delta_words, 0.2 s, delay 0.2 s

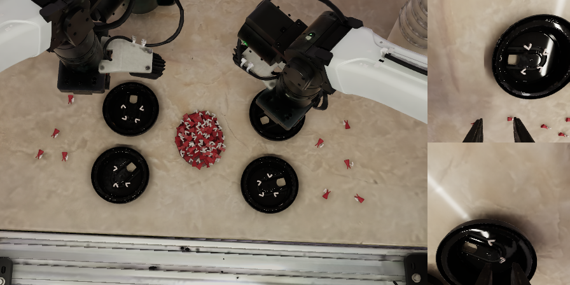R 126 828 267, -3 100 3, 68 0 74, 20. L -171 799 305, 1 100 3, -3 3 -100, 32. Camera 860, 1 97 24, 100 -1 0

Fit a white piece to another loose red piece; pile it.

R down 8 near 2 tipnear 1 cw 1 tipright 1 L left 61 down 27 away 50 ccw 31 tipright 2 close 1
